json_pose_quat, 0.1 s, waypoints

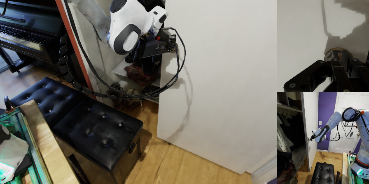R 754 -70 182, 72 -7 -69, -32 85 -42, 14. Camera 219 -487 548, 44 57 -70, 76 -65 -5
{"arm": {"position": [0.754, -0.070, 0.182], "rotation": [0.366, -0.237, 0.889, -0.138], "gripper": 0.014}}

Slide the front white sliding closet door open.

{"arm": {"position": [0.766, -0.065, 0.176], "rotation": [0.362, -0.231, 0.893, -0.133]}}
